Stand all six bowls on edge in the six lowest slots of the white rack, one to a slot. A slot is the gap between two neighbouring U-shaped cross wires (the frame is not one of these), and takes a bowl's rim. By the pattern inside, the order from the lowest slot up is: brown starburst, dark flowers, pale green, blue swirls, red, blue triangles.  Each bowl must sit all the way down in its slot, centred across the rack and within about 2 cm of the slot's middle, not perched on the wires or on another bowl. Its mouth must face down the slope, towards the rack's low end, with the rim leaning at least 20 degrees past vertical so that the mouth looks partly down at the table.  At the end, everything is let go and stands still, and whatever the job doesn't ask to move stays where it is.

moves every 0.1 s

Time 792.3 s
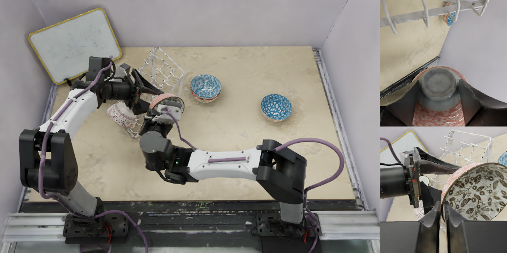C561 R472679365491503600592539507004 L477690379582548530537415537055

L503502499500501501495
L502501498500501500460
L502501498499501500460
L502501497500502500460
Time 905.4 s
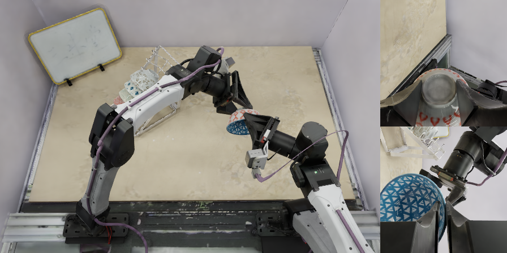C561 R538674354414511550500402521007 L544688368586552498551414495047

L501497500
L501497500
L501497500
L501497500
L501498500
L501498500
L501498500
L501498500
L501498500
L501498499
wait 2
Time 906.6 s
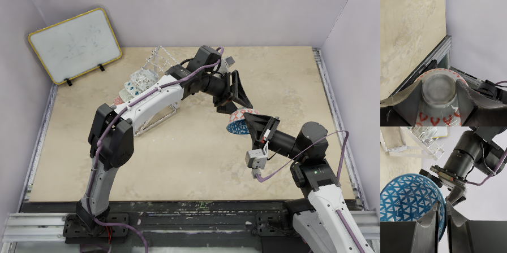C561 R538674354414510550500402520007 L544687368586551499551414494047

hold
R500500500500500500520
R500500500500500500520
R500500500500500500519
R500503500
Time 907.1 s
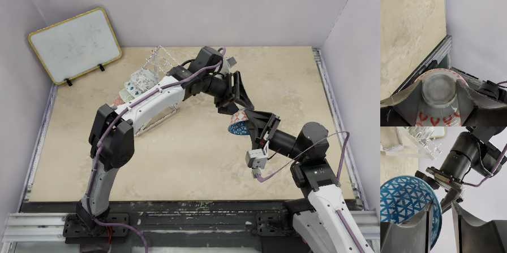C561 R538673355414509550500402518026 L546687367586551499551414493047

R500505500 L497499502
R500505500 L497499503
R500505500 L497499503
R501505498 L497499502
R502504496 L498499501
R506502488 L499498502
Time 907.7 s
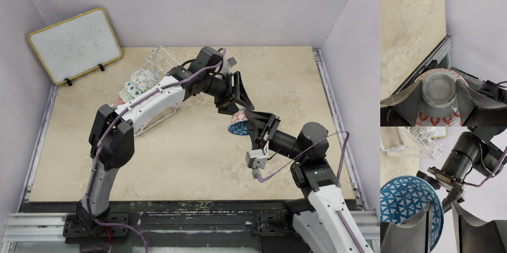C561 R539673354414510550500402519026 L546687367586551499551414493047

R509499480 L498498504
R513498473 L498495510
R513500469 L498492516
R512503468496497499524 L491488521504500501490
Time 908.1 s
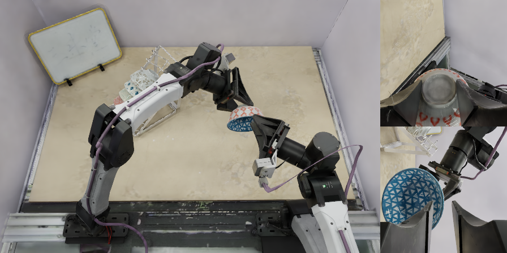C561 R544669347416507553501401515029 L544683370587550501550414491047

R510506467494496499524 L485492523507500503490
R504509476494495500518 L473501522511500507490
R498511483494495500500 L467501523514499508490
R495513491493494501500 L472501518513499507490
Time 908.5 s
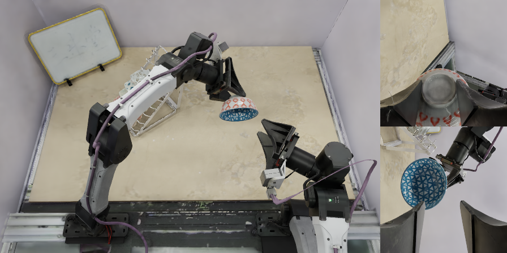C561 R547668341416508554500401514050 L538681377585552506552416484047

R496512495494496500500 L469491518517498507490
R497509497496497500500 L465482516521499507490
R497507498496497500500 L469483513518499506490
R498506499497498500500 L466484514520498507490
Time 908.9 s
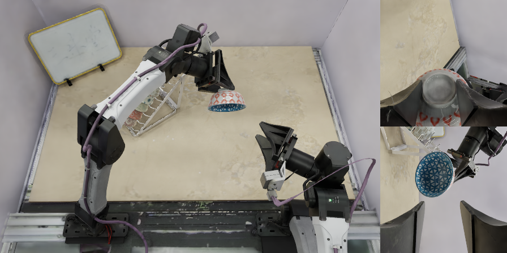C561 R546670340415509551500402517050 L529676381583553515555422470047

R499504500 L462489517520497508490
R499502500 L468498515516497509490
L465497516517497510490
L463495518519497510490
